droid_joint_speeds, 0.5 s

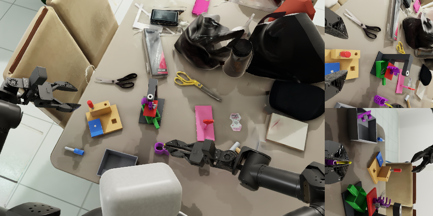R joints -82 -65 129 -111 -54 -25 10, 365 -59 89, 29 89 -34, 95 -30 1, 5. L joints -26 61 -11 -98 22 36 -73, 505 304 189, 29 -70 -66, -93 -38 0, 65. Camera 32 -48 1164, 42 2 -91, 7 -100 1

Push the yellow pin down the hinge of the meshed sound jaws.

[0.04, 0.04, 0.00, 0.05, 0.01, -0.04, -0.01, 1.00, 0.00, 0.00, 0.00, 0.00, 0.00, 0.00, 0.00, 0.28]
